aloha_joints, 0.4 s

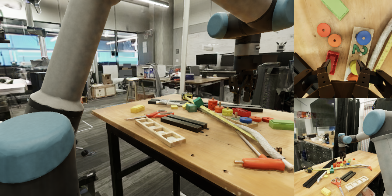R joints -197 -68 87 -110 -90 84, 644 -57 78, 0 0 -100, -98 19 0, 51. Camera -15 -306 218, 62 76 -21, 77 -64 -2
[-3.440, -1.180, 1.517, -1.913, -1.570, 1.462, 0.60]

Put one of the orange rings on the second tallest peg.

[-3.725, -1.034, 1.369, -1.905, -1.568, 1.324, 0.61]
